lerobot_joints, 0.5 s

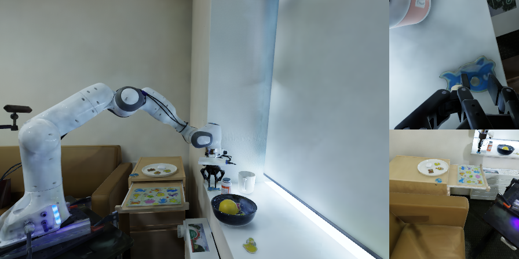R joints -12 55 -17 -76 18 129 -58, 667 -310 60, -1 1 -100, -39 92 1, 31. Camera -204 -851 506, 79 60 -13, 61 -79 0
{"j1.pos": -12.4, "j2.pos": 55.1, "j3.pos": -17.2, "j4.pos": -76.2, "j5.pos": 17.9, "j6.pos": 129.2, "j7.pos": -58.4, "grip.pos": 35}

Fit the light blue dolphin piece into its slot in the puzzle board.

{"j1.pos": -12.1, "j2.pos": 54.7, "j3.pos": -17.0, "j4.pos": -77.8, "j5.pos": 17.9, "j6.pos": 131.8, "j7.pos": -58.5, "grip.pos": 0}
